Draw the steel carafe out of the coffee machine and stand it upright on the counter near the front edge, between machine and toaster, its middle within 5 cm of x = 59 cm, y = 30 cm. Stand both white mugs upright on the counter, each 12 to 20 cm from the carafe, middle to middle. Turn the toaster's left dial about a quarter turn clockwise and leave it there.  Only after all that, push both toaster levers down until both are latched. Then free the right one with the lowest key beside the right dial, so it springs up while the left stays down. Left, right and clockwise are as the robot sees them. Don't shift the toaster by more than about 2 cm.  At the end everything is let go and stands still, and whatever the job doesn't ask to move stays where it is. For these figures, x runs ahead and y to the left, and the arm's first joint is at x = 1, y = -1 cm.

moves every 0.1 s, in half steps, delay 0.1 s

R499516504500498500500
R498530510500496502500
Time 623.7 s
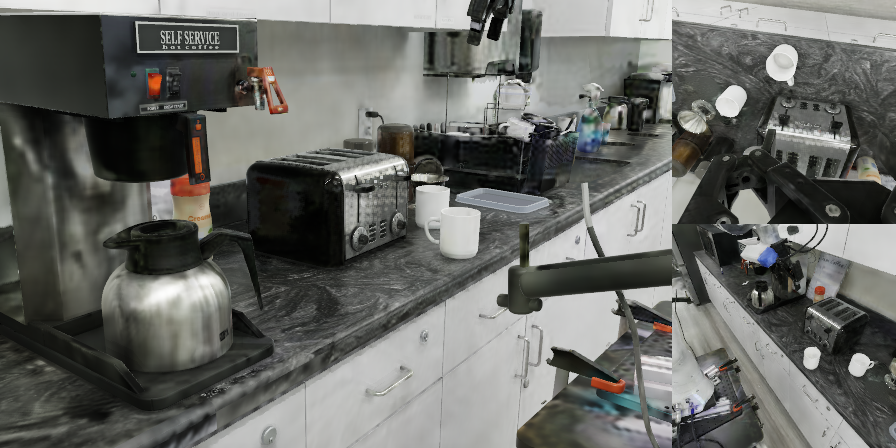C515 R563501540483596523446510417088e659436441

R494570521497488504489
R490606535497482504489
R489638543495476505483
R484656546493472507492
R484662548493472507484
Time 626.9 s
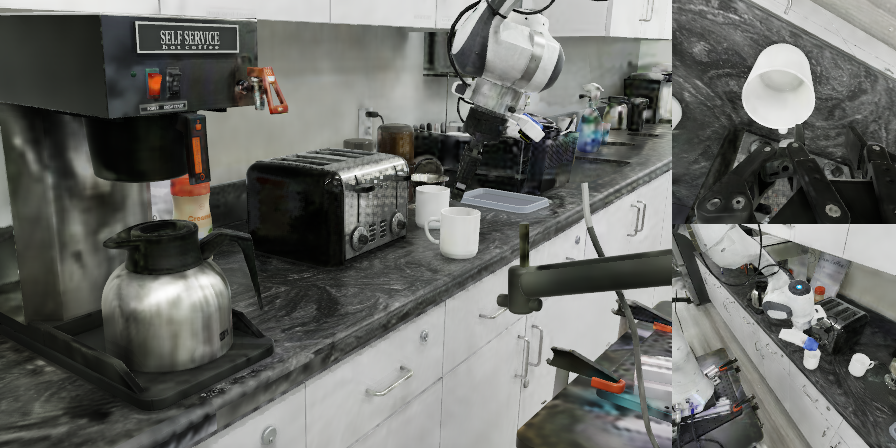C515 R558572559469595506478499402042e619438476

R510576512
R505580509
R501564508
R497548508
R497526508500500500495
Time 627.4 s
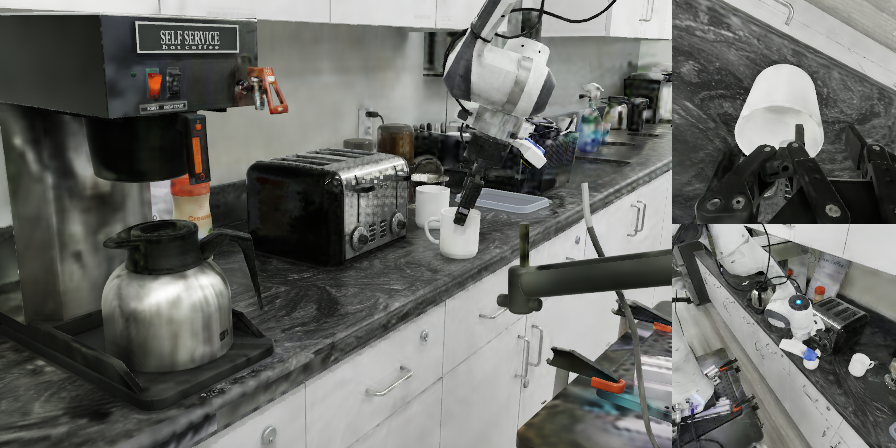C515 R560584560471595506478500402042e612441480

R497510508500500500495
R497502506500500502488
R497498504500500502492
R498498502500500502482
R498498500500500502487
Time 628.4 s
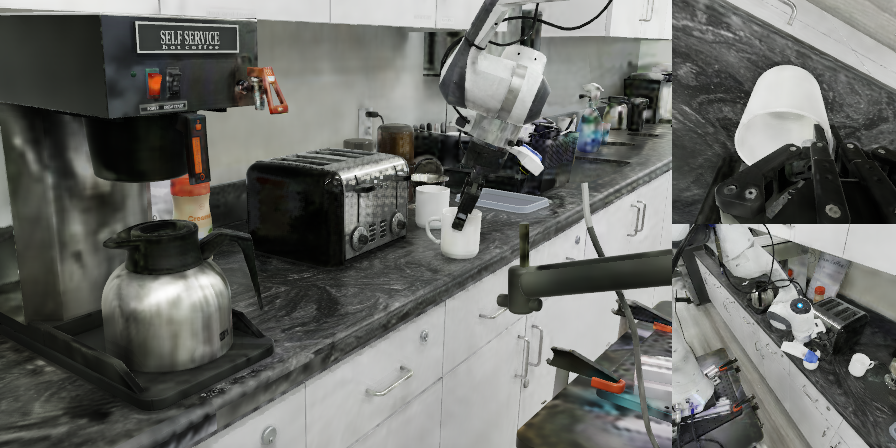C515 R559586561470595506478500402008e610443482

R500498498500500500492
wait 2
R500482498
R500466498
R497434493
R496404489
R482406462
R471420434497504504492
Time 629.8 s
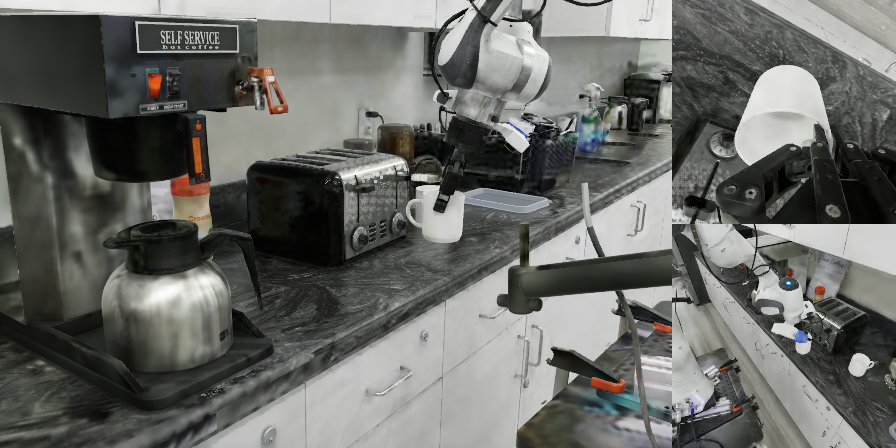C515 R544574541471595506480500402008e618437472

R387494375
R376492394
R367494409
R352496426500506500492
R339500442500506500492
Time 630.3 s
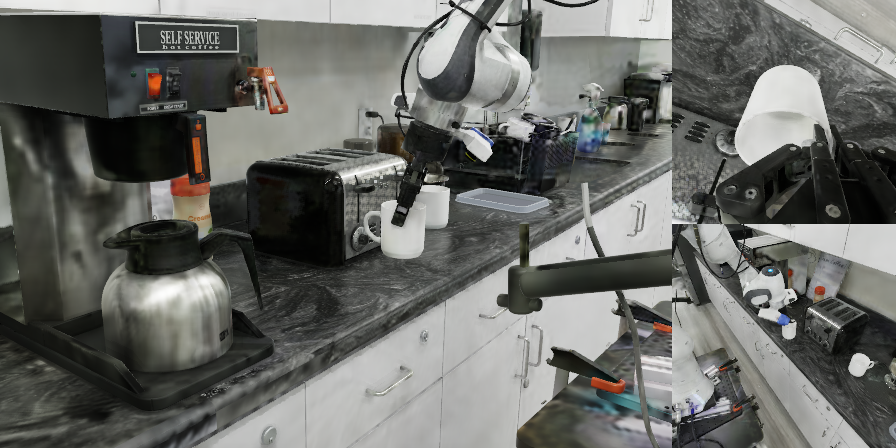C515 R521573519470595505481499402008e612438467

R330504463500506498492
R323508478500506498492
R326510509501506496492
R328512536501504496492
R349514568501504496492
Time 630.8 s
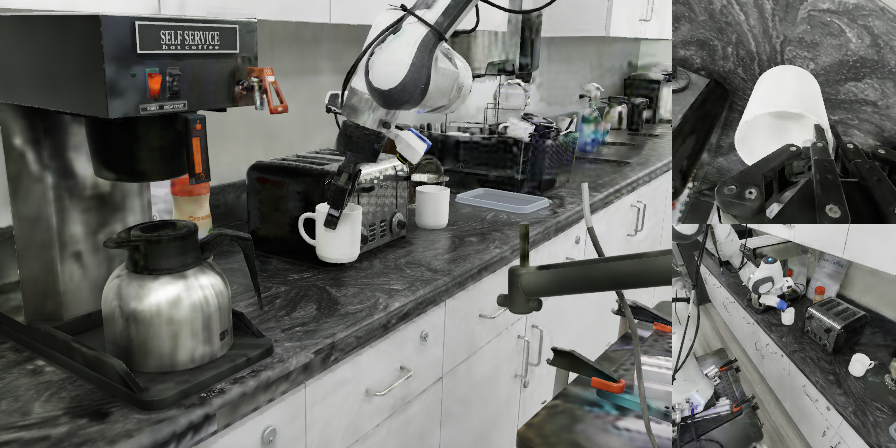C515 R492572512468595506480499402008e598445467

R369514589501504496492
R404526587501504494492
R430538575501504494492
R456556547501502494492
R470568523
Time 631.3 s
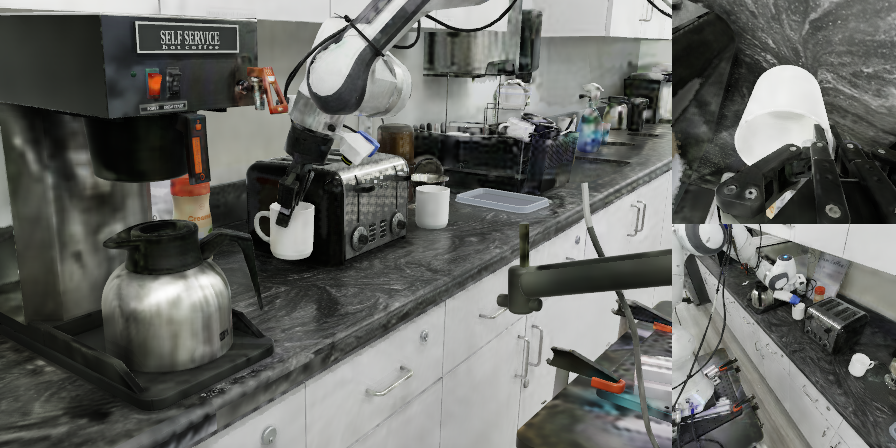C515 R476576525469595507478500403008e585456472

R480564509
R483552503
R483536505
R485526506
R487514506
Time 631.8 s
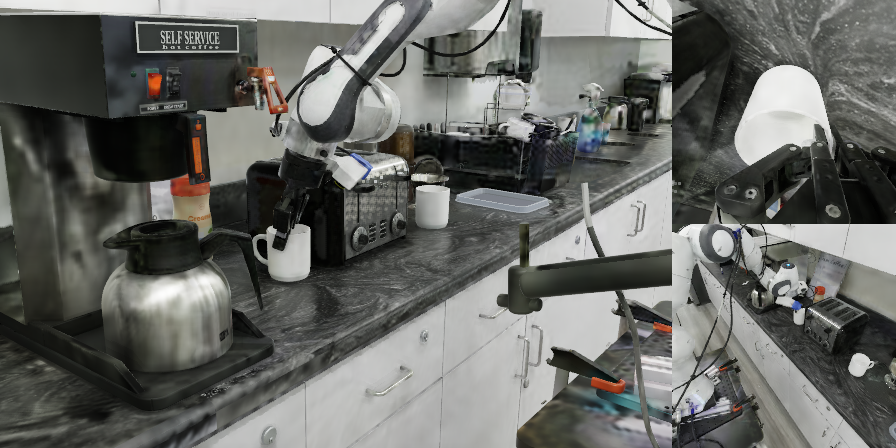C515 R475586526471595506478500403008e580462474

R489508504
R491508503
R491508503
R491508503
R494508501
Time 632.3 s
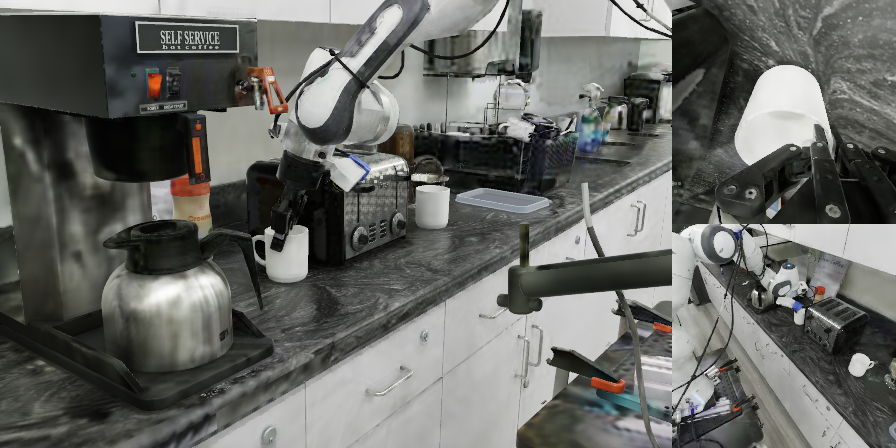C515 R474586526470595507478500403008e579463474

R496508499
R500508500
R502508498
R502508498
R502508498
R502508498500498498532
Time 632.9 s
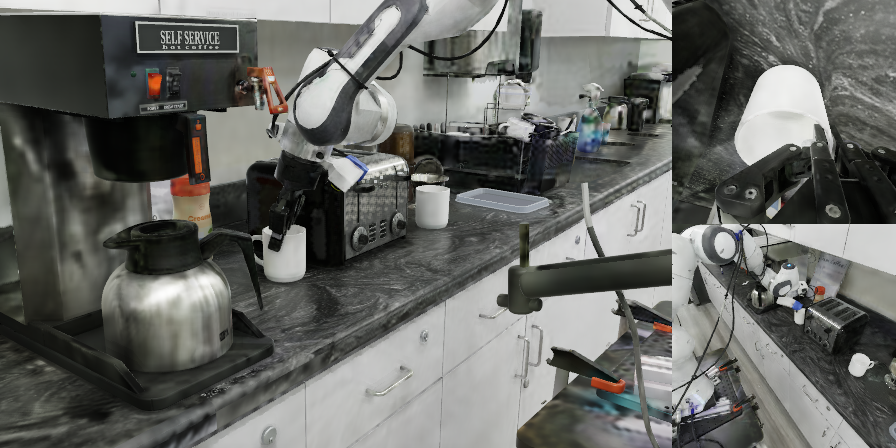C515 R473586527470595507478500402008e579464474

R502508498500500498532
R502508498500500500531
R500500498500500500521
R498474500500500500512
R498450498
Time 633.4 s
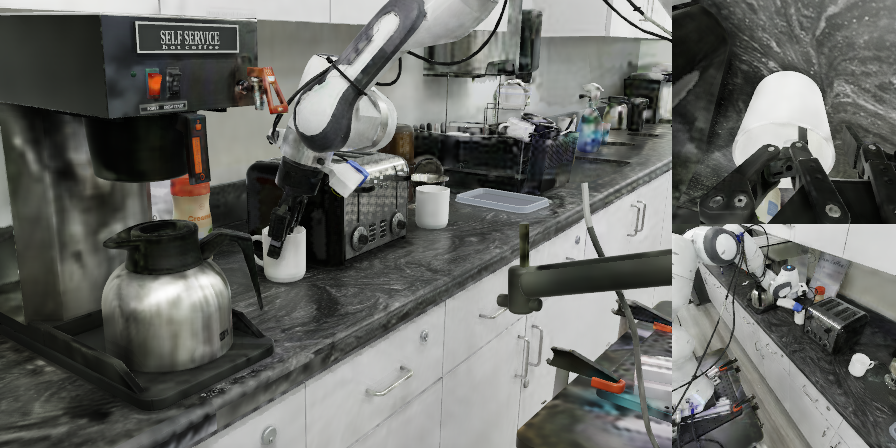C515 R473588527471595507478500402040e579464474

R500412498
R509378495
R536374492496504501500
R562380490495510505500
R614412485490518512500
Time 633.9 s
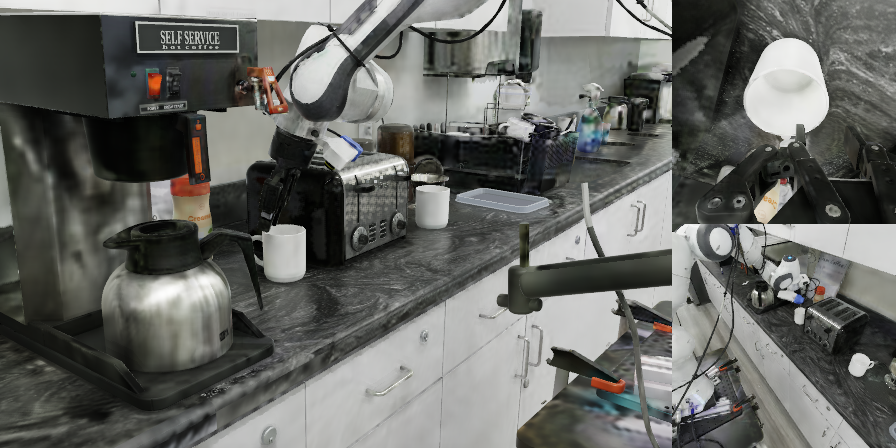C515 R470571528466594507479500402040e584458473

R660440476485526518500
R681456474486528524500
R688462469487526526500
R676462465490522523500
R660460464490518521500
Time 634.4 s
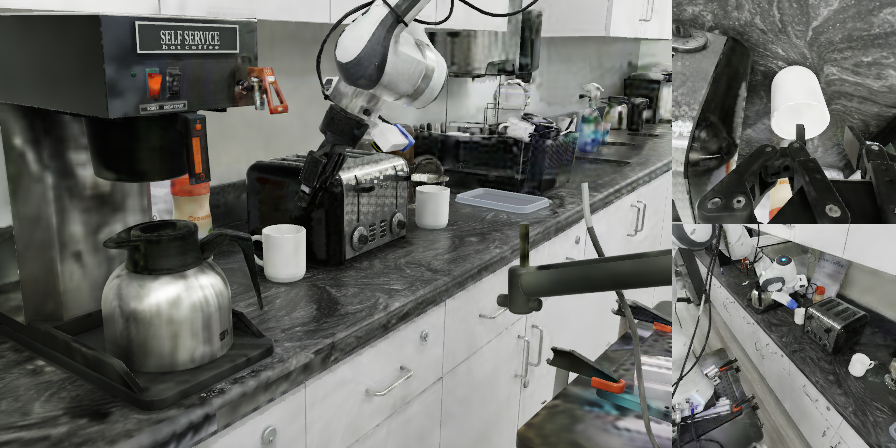C515 R489565527454589506465488407040e598446472

R641462469493516519500
R626464475495516517500
R612474484495516517500
R601482491495514517500
R587492501507512509500
